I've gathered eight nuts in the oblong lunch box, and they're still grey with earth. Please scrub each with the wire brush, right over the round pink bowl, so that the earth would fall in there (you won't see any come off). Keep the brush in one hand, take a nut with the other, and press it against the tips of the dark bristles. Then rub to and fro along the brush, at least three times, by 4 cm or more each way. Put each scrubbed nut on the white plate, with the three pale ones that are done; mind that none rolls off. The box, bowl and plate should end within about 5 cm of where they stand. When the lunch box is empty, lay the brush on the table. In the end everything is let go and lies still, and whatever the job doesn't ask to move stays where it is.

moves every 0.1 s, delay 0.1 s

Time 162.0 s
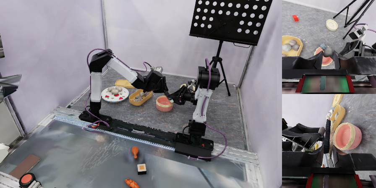C534 R549675501420519556534592517032 L541666521551533579585469458038

R500506500503500495490 L465495504492502516490
R500505500503500496490 L449492500484507524490
R500502500503500497490 L430493500478510525490
R499502500503500497490 L418494504475510522490
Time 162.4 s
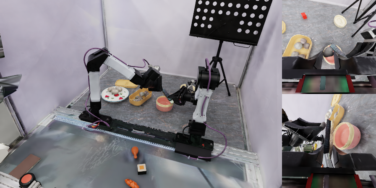C534 R549676501420520556536591518032 L530668523546550574589480458038

R499502500502500497490 L407505500473512521490
R499502500502500498490 L401517493472515524490
R500501500 L397527488471517526490
L399527485471518526490
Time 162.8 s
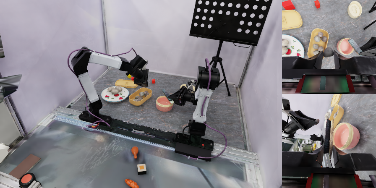C534 R550677501420520557537591520032 L503667528539572558590484459038

L402522486473519524490
L404516488474519521490
L421508499482512516490
L438500509490505510490
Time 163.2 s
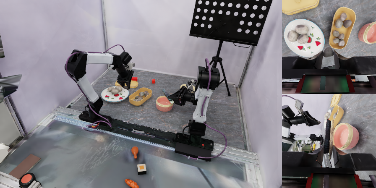C534 R550677501421521557538590520032 L472674531523590537591493459038

L468494507496505505490
L487491504499506501490
L498490500500506500490
L501490499499505499490
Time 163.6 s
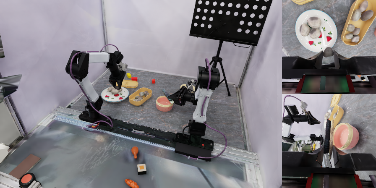C534 R550677501421521557538590520032 L464675533520592534590496457038

L501490499499503499490
L501490499499503499490
L501492500
L499496499
